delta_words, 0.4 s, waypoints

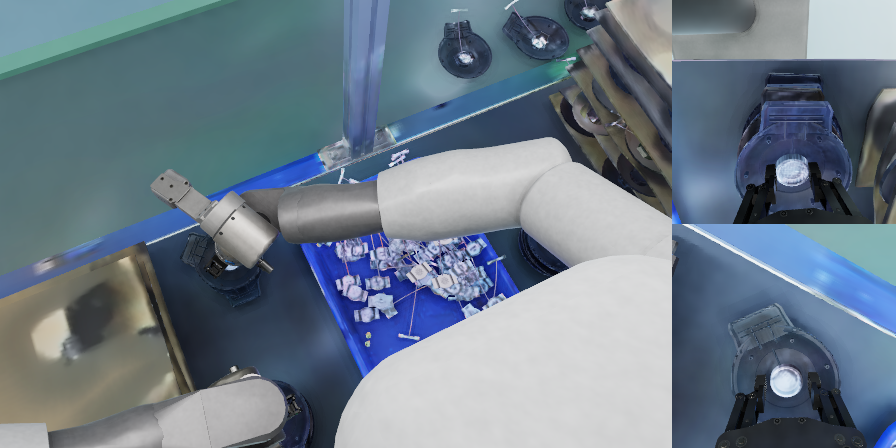R -176 853 277, -25 95 18, 59 0 80, 41. L -89 833 25, 1 100 0, -88 1 -47, 31. Camera 895, 0 93 36, 100 0 0

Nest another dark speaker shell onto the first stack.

R down 8 near 1 tipaway 0 close 1 L down 8 near 1 tipaway 0 close 16
